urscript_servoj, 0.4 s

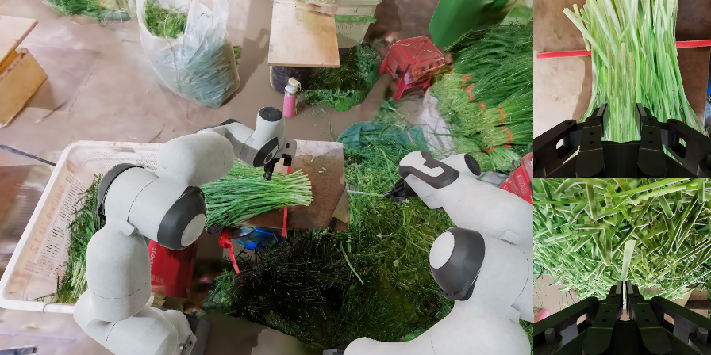R joints -26 27 16 -115 26 140 29, 608 -360 118, 11 38 -92, -96 28 0, 4. L joints -16 27 -4 -107 4 134 21, 599 94 141, 0 1 -100, -100 -4 0, 32. Camera 12 -28 1130, 49 11 -86, 21 -98 -1
servoj([-0.4468, 0.4658, 0.2712, -2.0150, 0.4533, 2.4474, 0.5018]) # right
rq_move(244) # right
servoj([-0.2828, 0.4749, -0.0651, -1.8762, 0.0620, 2.3414, 0.3606]) # left
rq_move(160) # left

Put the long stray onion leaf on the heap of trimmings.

servoj([-0.5160, 0.4354, 0.2518, -2.0775, 0.4707, 2.4711, 0.3911]) # right
rq_move(254) # right
servoj([-0.3099, 0.4457, -0.0676, -1.9646, 0.0518, 2.4043, 0.2829]) # left
rq_move(161) # left
